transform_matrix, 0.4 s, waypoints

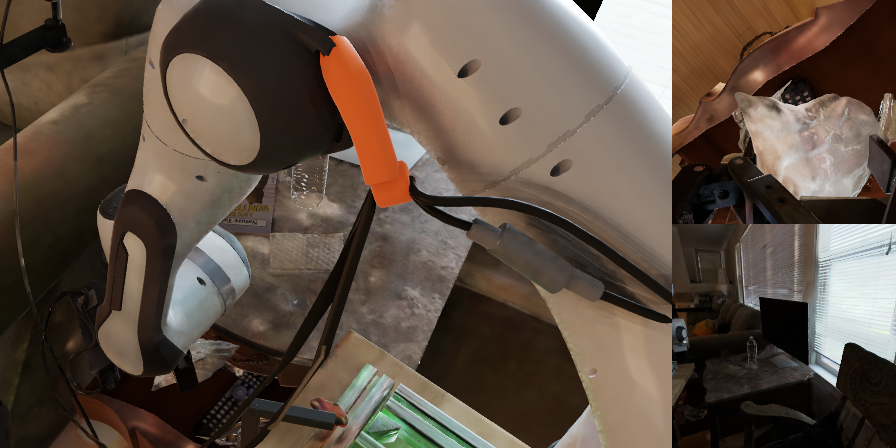R 515 -20 7, -8 -3 -100, 87 -48 -6, 71. Camera 118 309 875, 32 -60 -73, -82 -56 10
matrix: 0.479 0.874 -0.083 0.515 0.875 -0.483 -0.035 -0.020 -0.070 -0.056 -0.996 0.007; gripper: 0.071

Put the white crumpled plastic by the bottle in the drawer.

matrix: 0.482 0.876 0.036 0.545 0.876 -0.480 -0.047 -0.039 -0.024 0.054 -0.998 -0.136; gripper: 0.031
